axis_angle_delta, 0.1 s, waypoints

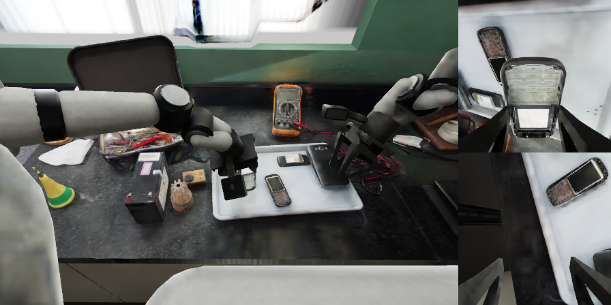R 380 -183 147, -28 50 -82, 90 -17 -41, 61. L 416 16 95, 14 -38 -91, 1 92 -38, 44. Base. Camera 66 59 523, 69 -1 -72, 0 -100 1

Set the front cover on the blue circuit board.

right position: 0.2 1.4 -0.2; rotation: 0.68 0.61 -0.40 12.5; gripper: 6.2
left position: -1.0 0.0 2.0; rotation: -0.96 0.16 -0.25 11.6; gripper: 4.0
base: 0.0 0.0 0.0
